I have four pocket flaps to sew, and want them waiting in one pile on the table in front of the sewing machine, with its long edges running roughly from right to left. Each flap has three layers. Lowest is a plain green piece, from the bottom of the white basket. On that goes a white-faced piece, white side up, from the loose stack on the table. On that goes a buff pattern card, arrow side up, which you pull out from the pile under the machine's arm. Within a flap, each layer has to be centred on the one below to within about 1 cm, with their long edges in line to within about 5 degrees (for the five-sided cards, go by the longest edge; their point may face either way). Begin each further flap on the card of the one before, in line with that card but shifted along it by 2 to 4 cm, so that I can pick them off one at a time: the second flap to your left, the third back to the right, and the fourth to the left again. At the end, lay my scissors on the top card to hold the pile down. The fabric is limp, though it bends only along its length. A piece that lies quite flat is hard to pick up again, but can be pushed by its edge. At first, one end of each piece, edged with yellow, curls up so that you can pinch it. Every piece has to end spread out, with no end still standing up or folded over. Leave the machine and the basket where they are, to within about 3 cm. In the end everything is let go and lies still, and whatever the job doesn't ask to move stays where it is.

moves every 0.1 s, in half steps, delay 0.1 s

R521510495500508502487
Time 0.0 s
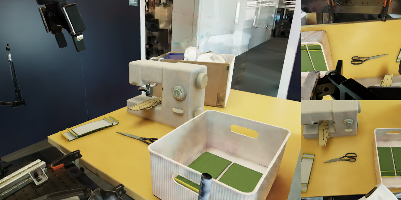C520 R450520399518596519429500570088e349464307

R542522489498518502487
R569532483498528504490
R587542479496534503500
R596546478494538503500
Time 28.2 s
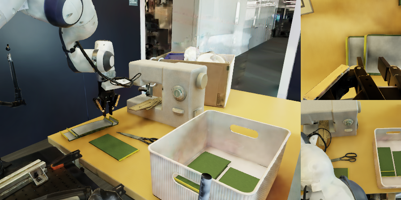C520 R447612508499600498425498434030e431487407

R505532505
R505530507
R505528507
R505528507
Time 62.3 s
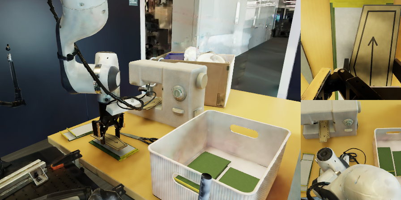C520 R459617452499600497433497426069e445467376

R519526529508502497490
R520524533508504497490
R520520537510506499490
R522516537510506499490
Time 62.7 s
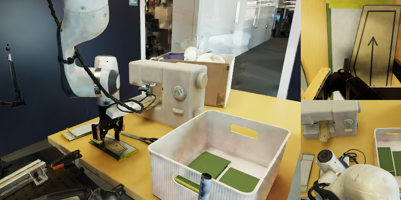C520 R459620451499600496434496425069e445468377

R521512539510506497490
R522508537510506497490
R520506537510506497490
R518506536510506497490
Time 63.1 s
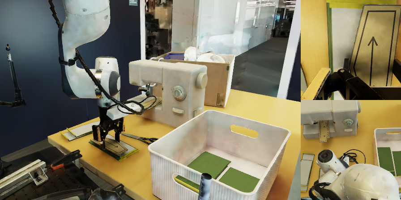C520 R459620451499600496434496425069e446469377

R518506535508506497490
R515506528506506499490
R510506519504504499490
R505504511
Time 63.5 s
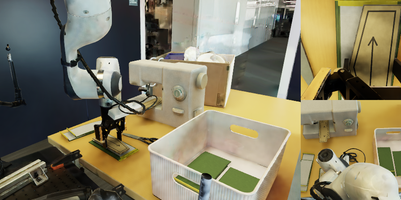C520 R461621455500600499433499426069e447471378

R501502504
hold
hold
R500496498
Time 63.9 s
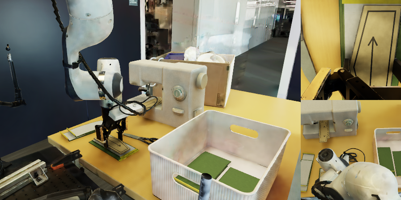C520 R462621456500600500432500426069e448472378

R501496496
R501496496
R501496496
R501496496
R501496496
R501496496
R501496496500500500519
R501496496500500500519
R501494496500500500519
R501492496500500500512
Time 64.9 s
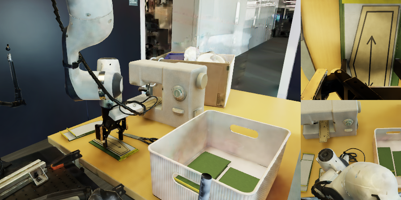C520 R462621456500600500432500426085e447471378

R501468496
R499444496
R519422474
R541410449
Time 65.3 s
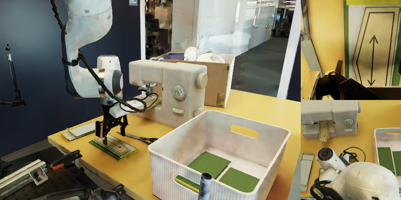C520 R463616457501600502432502427088e446468375

R564402421
R576398407496496503500
R579396403496496503500
R577394405498496504500
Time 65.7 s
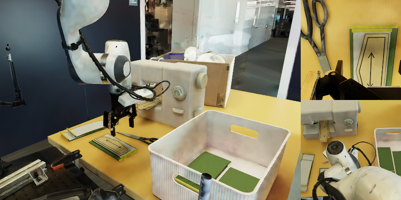C520 R477602447502600501431502428088e441460365

R572396410497494506500
R569396414497494506500
R560408423498494504500
R553418434498494504500
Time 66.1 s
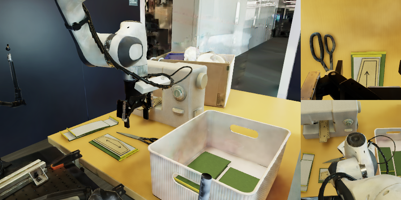C520 R491587434502600501431502428088e434453357

R548432442499494504500
R547440446499494506500
R551446450501494506500
R557454451501494508500
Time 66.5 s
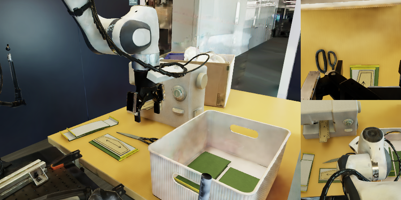C520 R500578423503600499431501427088e428449353

R559460451503494508500
R563466451503494508500
R565474450503494508500
R567482450503496508500
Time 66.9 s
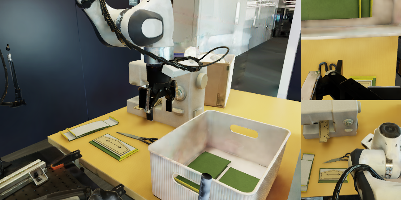C520 R510573414503600498432501427088e428448351

R569490452505496509500
R568508456507494509500
R570526456507494509500
R568540458507494509500
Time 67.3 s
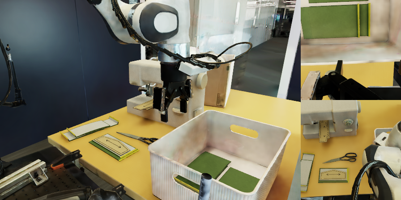C520 R520572404504600497432501427088e431450348

R561562467505494509500
R553582479505494509500
R546592488507492509500
R534604502507494507500
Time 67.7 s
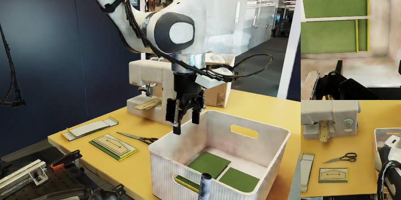C520 R527580397502600497432499427088e438454345

R525602511507494505500
R518594518507494505500
R514582520506496503500
R514558518
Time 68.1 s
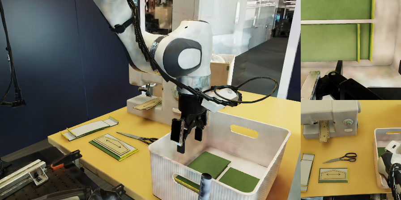C520 R529592396501600498434499425088e445460344

R514550516
R512544516
R512542514
R510540513
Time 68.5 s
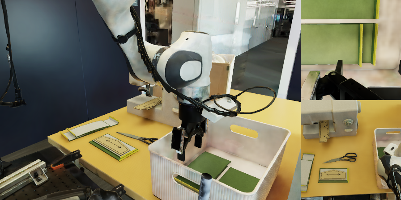C520 R529597396501600498434499425088e449463344

R510540513
R510538513
R510538513
R508538513
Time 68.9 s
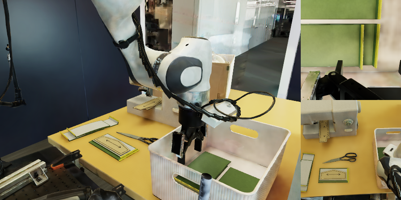C520 R529600396501600498434499425088e450464344

R508532513
R508528513
R508522513
R508520513
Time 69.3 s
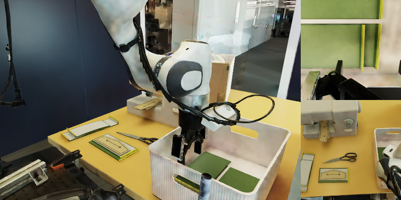C520 R529602397501600499434499425088e451465345

R509518511
R509518511
R507518509
R505514507
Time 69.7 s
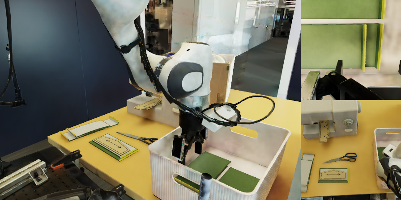C520 R530603397501600499434500425088e452466345

R503508504
hold
hold
R498494500
